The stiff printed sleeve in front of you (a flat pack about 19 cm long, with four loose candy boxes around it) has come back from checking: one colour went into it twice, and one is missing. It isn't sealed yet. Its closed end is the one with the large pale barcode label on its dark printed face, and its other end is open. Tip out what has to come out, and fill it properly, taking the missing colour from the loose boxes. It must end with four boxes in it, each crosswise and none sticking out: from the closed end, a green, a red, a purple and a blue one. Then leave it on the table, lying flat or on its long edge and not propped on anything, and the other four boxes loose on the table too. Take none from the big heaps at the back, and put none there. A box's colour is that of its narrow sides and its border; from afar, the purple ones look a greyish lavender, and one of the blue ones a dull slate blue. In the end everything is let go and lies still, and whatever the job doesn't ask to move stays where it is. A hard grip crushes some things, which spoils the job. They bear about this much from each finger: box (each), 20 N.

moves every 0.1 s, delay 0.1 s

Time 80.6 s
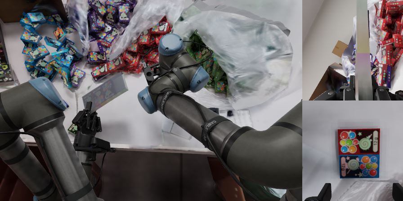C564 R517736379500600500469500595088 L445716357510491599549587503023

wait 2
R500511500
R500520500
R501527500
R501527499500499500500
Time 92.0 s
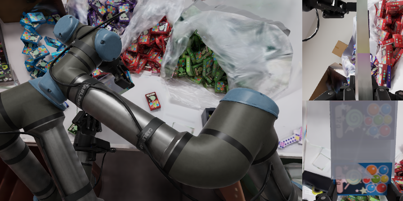C564 R481699373546589502470514594070 L445716357510491599549587503023

R498502499
R500501501
hold
R500501501500500500518
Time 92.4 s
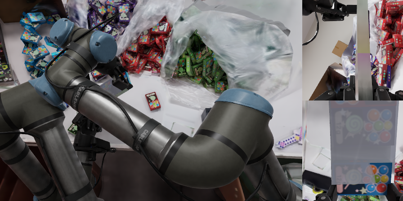C564 R480700372548588503470514594070 L445716357510491599549587503023

R500501501500500500518
R508498504500500500518
R516495507500500500506
R523492509
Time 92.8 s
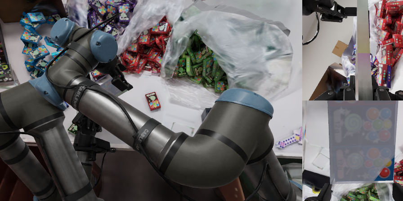C564 R481700373548588503470514594088 L445716357510491599549587503023

R523489509
R515492506
R506496502
hold
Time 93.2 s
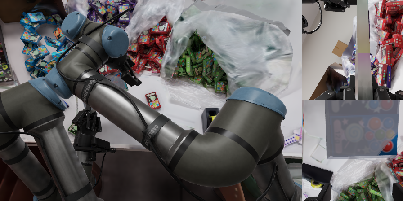C564 R488697376548588503470514594088 L445716357510491599549587503023

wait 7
R511496503 L500502502494502498490
R521492506 L501504503489505496490
R540485510500500502500 L501506504482508494490
R550482512500500503500 L501507504480509493490
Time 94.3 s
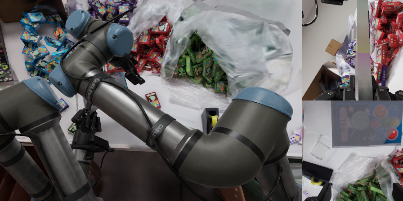C564 R493696377548588503470514594088 L445717358514500599552585493023

R558481509499500510500 L500506504478510492490
R557482505499500515500 L501506504479510492490
R552484500499500520500 L501506504479510493490
R547486499499500520500 L502507504479510493490
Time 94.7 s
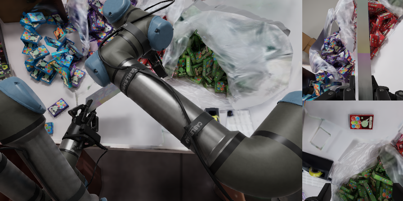C564 R512689379536593502468510594088 L445720359527524593557574464023

R543488498498499520500 L501507504478509494490
R543487498498499520500 L501506503478509496490
R538489498499500518500 L501506503477509499490
R533490499499500516500 L500507504477509501490
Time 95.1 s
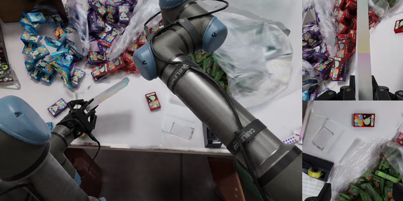C564 R528684378511599500466503594088 L445722361539547579556557439023

R519495499500500509500 L501507504476508502490
R508498500500500504500 L500507504477508502490
L501507503477508502490
L500508503477509502490
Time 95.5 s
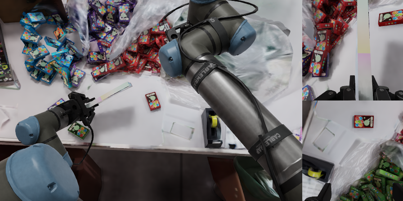C564 R534683378500600500466500594088 L445725362545568557547536420023

L501508503476509502490
L500508504477508502490
L500514502479506504490
L500520501482504507490
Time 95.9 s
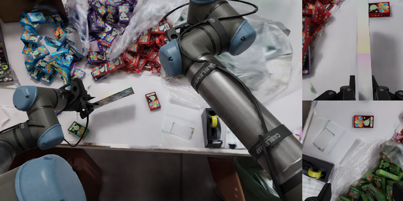C564 R534683378500600500466500594088 L445728363548583530538512408023

L500523500487502507490
L500520500491501506490
L500515499496500503490
L501511499
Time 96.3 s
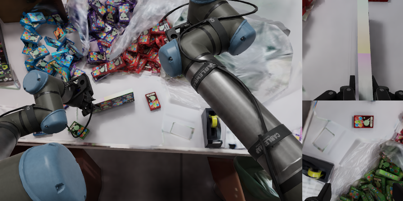C564 R534683378500600500466500594088 L445735363541590516535500406023

L501506500
L501504499
L501503498
L501503498
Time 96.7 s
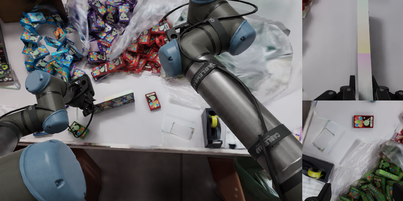C564 R534683378500600500466500594088 L445737364541590516535501406023

L501503498
L501502498
L501502498
L501502498
L501502498499501500529
L501502498499501500529
L501501498499500500529
L500500500500500500521
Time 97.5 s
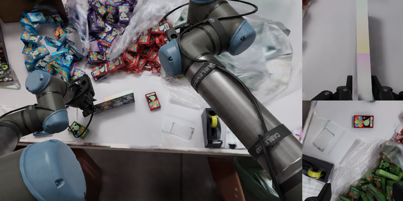C564 R534683378500600500466500594088 L445737363541590515534500406038

L496491498500500500508
L492482497
L487469496
L486464496
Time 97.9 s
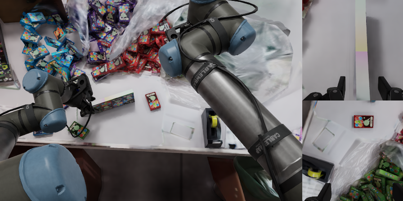C564 R534683378500600500466500594088 L443733362541590515534500406052

L489454497
L493449498
L496446499
L496447499
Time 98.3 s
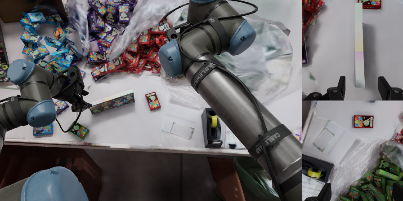C564 R534683378500600500466500594088 L440717361541590515534500406052

L497457500
L498465500
L499482500
L499491500
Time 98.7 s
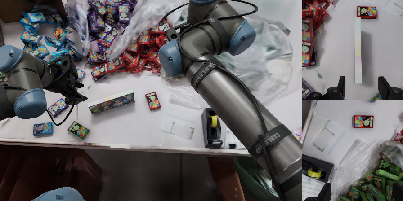C564 R534683378500600500466500594088 L439703361541590515534500406052

hold
hold
hold
hold
